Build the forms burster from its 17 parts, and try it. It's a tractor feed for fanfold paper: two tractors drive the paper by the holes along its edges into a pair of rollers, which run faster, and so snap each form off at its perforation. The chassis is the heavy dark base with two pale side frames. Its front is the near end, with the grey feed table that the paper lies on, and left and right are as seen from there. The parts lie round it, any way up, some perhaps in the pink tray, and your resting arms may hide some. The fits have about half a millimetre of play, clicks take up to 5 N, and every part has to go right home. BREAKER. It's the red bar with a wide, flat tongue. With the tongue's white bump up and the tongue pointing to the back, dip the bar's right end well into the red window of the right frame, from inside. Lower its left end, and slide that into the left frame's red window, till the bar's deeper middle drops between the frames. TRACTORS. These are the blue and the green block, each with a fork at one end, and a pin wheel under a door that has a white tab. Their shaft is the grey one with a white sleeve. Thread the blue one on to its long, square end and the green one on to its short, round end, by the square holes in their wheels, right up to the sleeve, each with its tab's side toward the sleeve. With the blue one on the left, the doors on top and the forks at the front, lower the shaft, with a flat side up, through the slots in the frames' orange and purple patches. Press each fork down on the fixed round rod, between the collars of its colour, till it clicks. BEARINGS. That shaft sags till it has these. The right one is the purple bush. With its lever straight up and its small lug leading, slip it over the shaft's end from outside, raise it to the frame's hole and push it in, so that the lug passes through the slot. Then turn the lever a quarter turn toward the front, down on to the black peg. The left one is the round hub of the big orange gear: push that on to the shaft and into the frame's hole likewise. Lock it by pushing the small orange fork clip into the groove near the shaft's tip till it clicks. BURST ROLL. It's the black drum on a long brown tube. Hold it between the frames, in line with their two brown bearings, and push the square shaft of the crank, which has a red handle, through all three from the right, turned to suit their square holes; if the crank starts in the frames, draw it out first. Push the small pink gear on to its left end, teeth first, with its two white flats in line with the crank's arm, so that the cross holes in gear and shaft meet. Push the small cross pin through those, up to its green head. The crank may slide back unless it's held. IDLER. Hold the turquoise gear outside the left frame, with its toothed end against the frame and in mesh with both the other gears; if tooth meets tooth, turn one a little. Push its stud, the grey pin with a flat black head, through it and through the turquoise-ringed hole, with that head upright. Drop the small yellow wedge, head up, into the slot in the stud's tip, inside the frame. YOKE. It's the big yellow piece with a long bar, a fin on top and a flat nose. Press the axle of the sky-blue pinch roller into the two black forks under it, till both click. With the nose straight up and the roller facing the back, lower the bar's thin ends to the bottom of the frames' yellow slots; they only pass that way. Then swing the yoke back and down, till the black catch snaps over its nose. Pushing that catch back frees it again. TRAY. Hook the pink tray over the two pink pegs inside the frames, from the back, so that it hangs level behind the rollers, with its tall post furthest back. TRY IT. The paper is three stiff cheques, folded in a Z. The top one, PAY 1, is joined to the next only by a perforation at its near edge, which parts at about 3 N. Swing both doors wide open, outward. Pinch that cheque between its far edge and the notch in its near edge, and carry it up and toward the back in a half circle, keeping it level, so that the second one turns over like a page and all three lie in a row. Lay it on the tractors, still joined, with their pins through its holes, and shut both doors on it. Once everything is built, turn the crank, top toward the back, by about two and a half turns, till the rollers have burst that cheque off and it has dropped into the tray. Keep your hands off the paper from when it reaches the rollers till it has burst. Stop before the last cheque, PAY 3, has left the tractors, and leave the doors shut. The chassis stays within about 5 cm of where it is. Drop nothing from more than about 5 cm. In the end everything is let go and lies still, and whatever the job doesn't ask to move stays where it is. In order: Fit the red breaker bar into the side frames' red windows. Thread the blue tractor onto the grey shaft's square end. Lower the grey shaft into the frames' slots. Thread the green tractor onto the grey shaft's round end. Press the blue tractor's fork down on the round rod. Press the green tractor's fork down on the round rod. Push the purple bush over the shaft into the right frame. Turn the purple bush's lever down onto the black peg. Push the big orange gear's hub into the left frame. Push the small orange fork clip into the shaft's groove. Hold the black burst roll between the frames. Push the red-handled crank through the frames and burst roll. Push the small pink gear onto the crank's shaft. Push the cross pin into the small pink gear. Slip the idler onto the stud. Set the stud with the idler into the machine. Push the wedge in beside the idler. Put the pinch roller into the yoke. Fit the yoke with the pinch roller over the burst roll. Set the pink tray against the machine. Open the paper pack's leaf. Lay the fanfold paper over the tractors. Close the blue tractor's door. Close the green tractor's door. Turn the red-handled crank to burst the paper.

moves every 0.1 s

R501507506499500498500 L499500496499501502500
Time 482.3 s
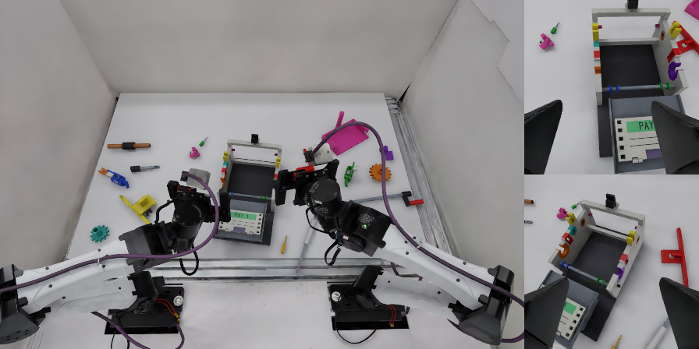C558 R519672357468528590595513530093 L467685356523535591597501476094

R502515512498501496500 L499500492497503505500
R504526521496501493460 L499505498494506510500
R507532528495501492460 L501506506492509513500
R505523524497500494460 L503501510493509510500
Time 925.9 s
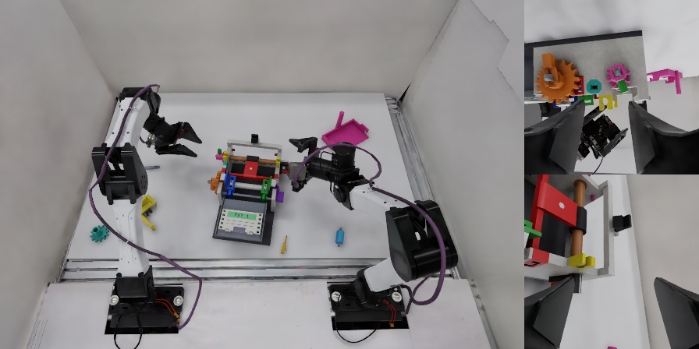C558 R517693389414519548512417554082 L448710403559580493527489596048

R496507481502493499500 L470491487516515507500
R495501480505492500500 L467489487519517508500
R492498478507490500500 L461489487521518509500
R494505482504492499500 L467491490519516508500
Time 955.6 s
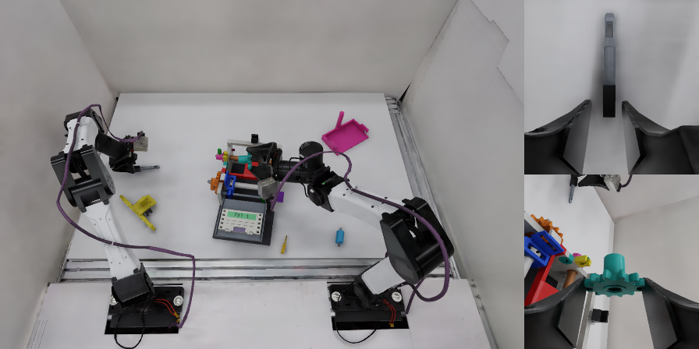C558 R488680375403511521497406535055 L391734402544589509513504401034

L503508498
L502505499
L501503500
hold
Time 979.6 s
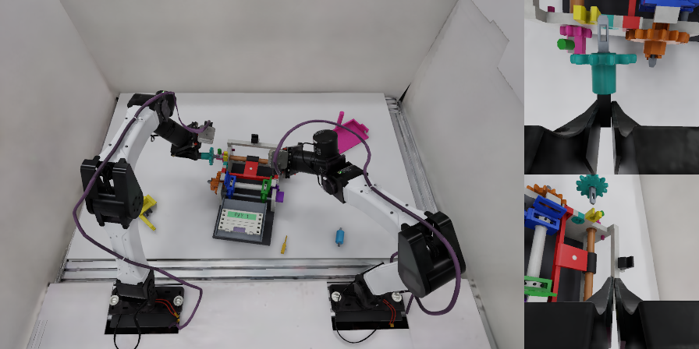C558 R503681382413527542513430571000 L452705392553585502488510401012

R506503509480517501500 L474521506494507499490
R507505509479519501500 L471527506493507498490
R505505507483515501500 L479519500494506498490
R506506507483515501500 L492515496495506498490
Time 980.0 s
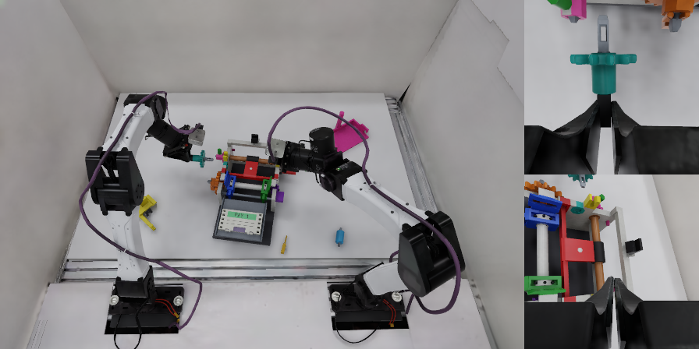C558 R505683384419534549523442578000 L443714396553585497485506401012

R507505507482517502500 L502511493496506497490
R508504507481519502500 L512506492497505497490
R508504506481521502500 L518506490496503497490
R509504506481522502500 L523503490496503498490
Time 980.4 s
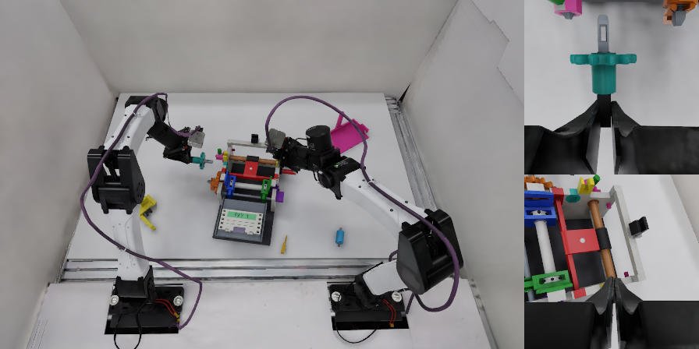C558 R508687385429543556539458582000 L444717396553585495481505402012

R510505505481523502500 L525501489496502498490
R511505505481524503500 L519498491497500498490
R512505504482525503500 L511498491497499498490
R512504504483526503500 L505497492497499498490
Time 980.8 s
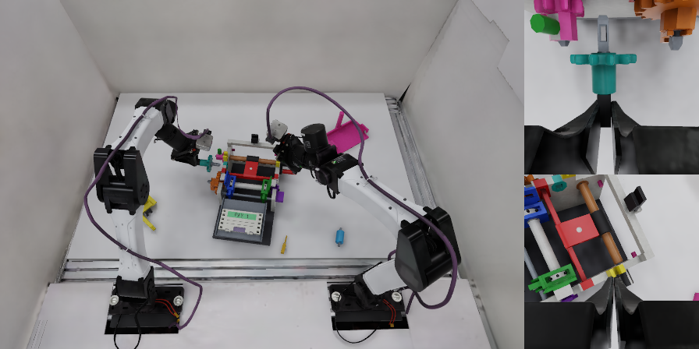C558 R511690386439551561555471579000 L448719395553585493479505402012

R512504503484526503500 L503494493498499498490
R511502503486526503500 L503492493498499498490
R511502503488524503500 L503493493498499498490
R509500503490521503500 L503493493498499498490
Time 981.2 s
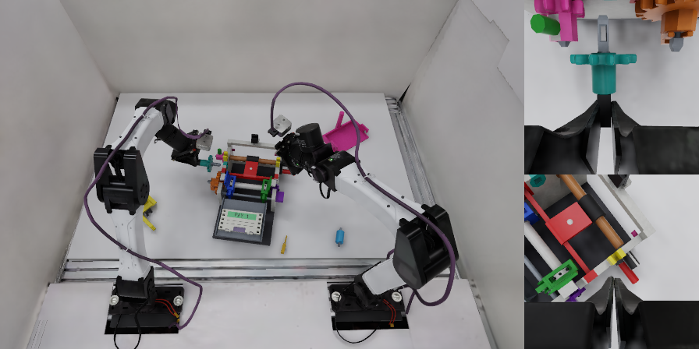C558 R515693385454561565573485566000 L449719395553584493480504402012

R509500504492520503500 L502493493
R508499504493519502500 L501492495
R508499504494519502500 L500492496
R505497504496514502500 L500494497
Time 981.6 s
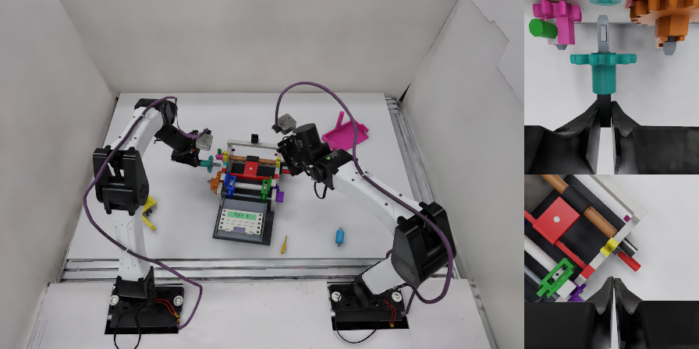C558 R518695385464565567584490554000 L449718394554584492481503402012

R503495504498510502500 L500496498
R501493504500506501500
R499492505501503501500
R498491505
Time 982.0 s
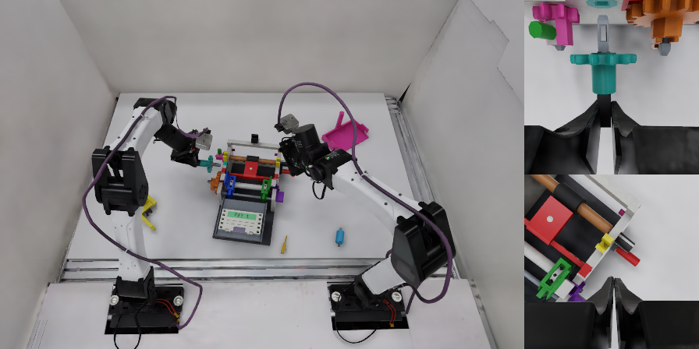C558 R519696384468567567587492549000 L449717393554584492481503402012

R498491505
R498492504
R499495502
hold
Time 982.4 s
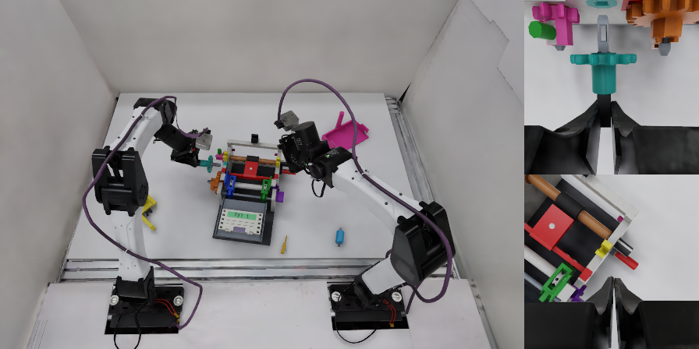C558 R518694386468565569587492548000 L449717393554584492481503402012

hold
hold
R503504500497508500500 L499501502
R507508500495515501500 L499501503
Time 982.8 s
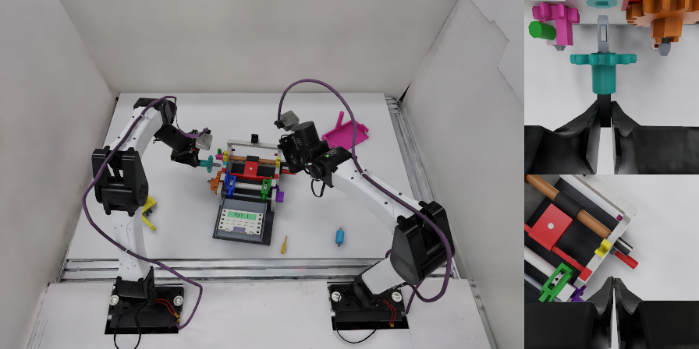C558 R519694386470566569588492546000 L449717393554584492481503402012

R511515501493522502500 L499501503
R514520500493526502500 L499501503
R514527501494525502500 L499501503
R513532501496523502500 L499501503
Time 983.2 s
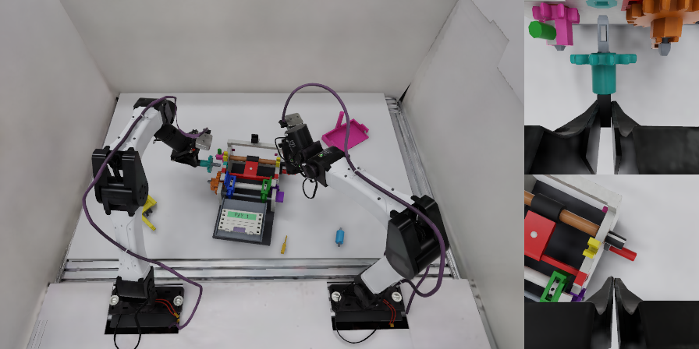C558 R521699386483570569596496527000 L449717393554584492481503402012

R511532500497516501500 L499501503
R509533499498511500500 L499501502
R505528500500506500500 L499503501
R503523501501503501500 L499504500
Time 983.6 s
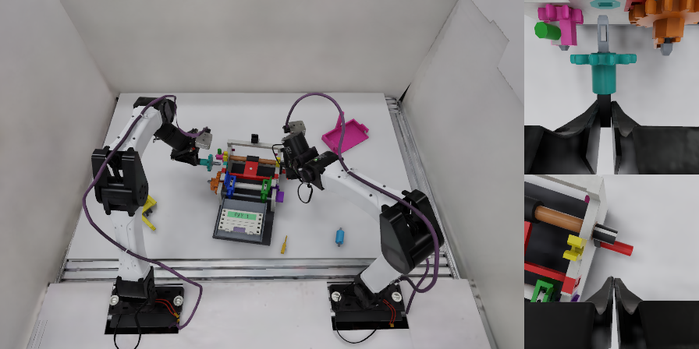C558 R523707385491572568599497517000 L449716394554584493481504402012

R502522500 L499504500
R502521500 L499504500
R503522500 L500504500
R503522500 L500504500
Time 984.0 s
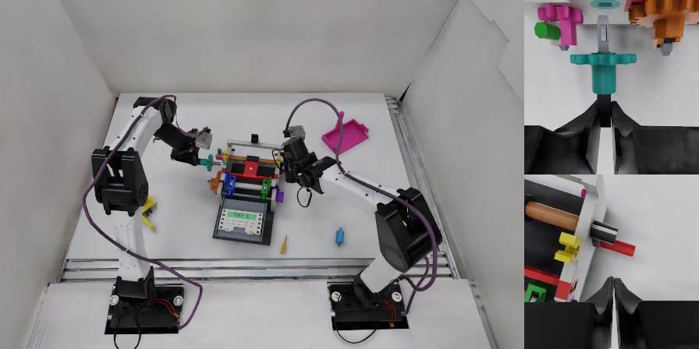C558 R523712385491572569599497516000 L449716394554584493481504402012

R503522500 L500503500
R503522500 L499503500
R504522500
R504522499
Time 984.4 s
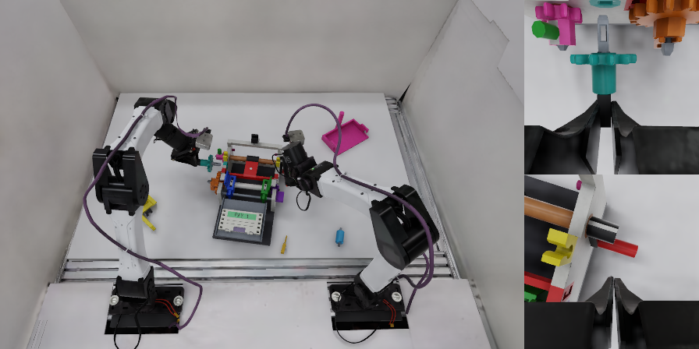C558 R523717385491572569599497516000 L449717394554584492481503402012

R505522500
R505521501
R505521503
R504520505
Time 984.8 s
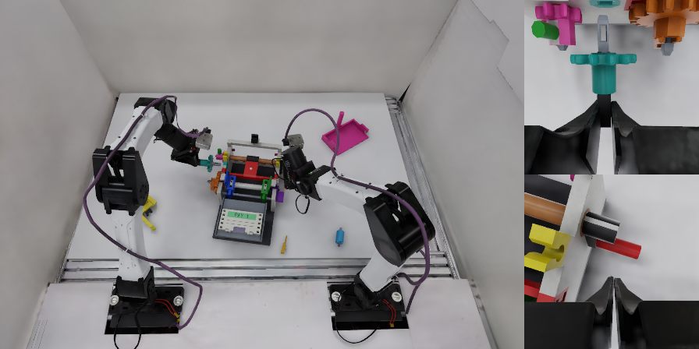C558 R523721386490572569599498516000 L449717394554584492481503402012

R505518506
R506517507
R508513507
R508510506
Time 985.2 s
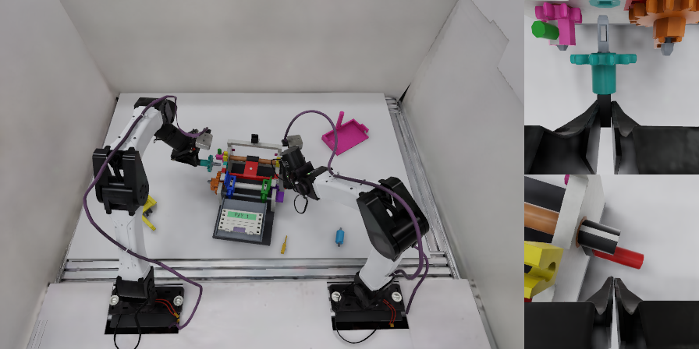C558 R523724388491572569599498515000 L449717394554584492481503402012

R507508505
R506506505
R506505505
R505503507
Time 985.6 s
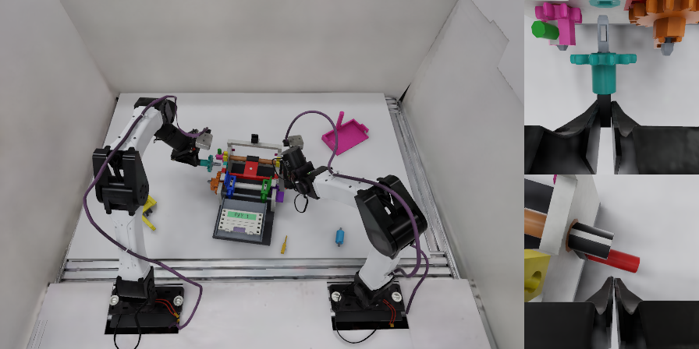C558 R524726388492572569599497515000 L449717394554584492481503402012

R504501508
R503500509
R502499511
R502497511503499501500
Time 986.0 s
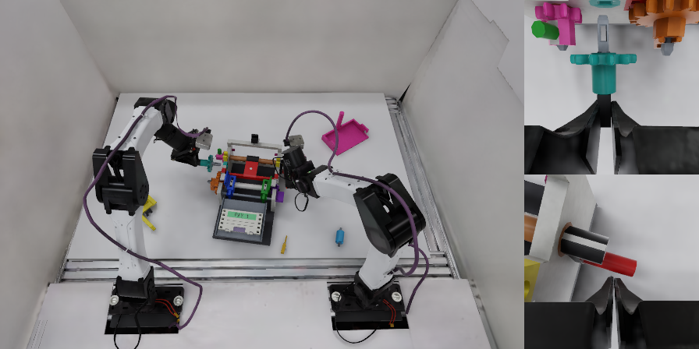C558 R524727389492573568599497515000 L449717394554584492481503402012

R502497511503499501500
R503497511
R503497510
R502497509
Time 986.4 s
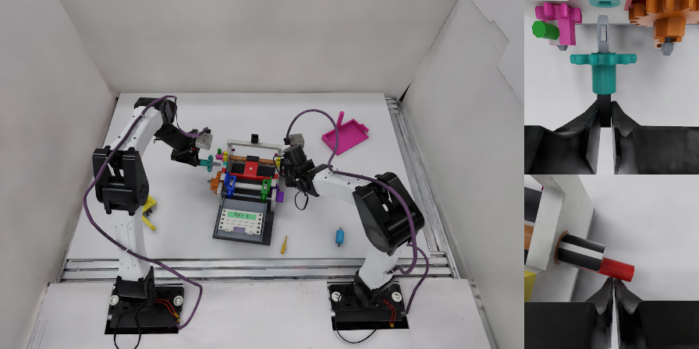C558 R525727391492572569599497514000 L449717394554584492481503402012

R502497507
R501497507
R501497507
R501497507
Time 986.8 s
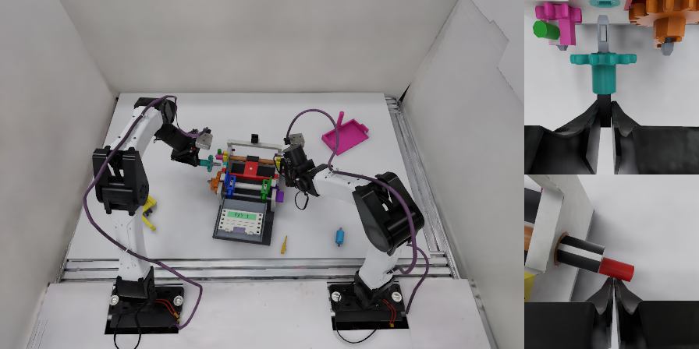C558 R525727391492572569599497514000 L449717394554584492481503402012

R501497506
R500498504
R500498502
R500499501
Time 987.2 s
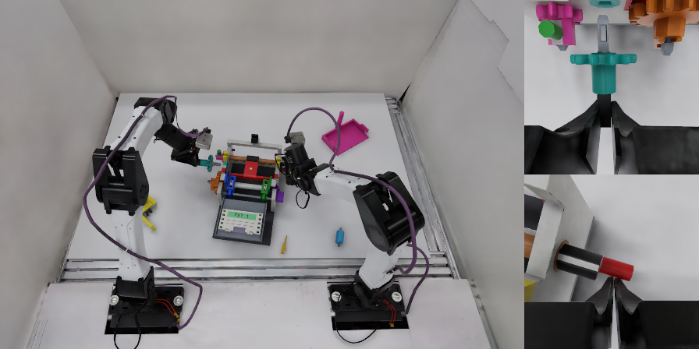C558 R525726392491571570599497515000 L449717394554584492481503402012

hold
hold
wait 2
R504497497
R509494495
